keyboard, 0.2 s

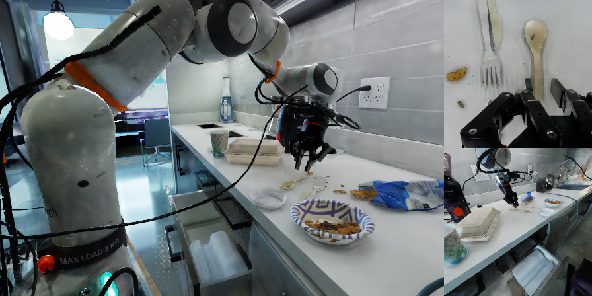R 252 250 717, -37 86 -36, -69 0 72, 28. Camera 290, -1 24 97, 100 4 0

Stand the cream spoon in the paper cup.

> a1 f5
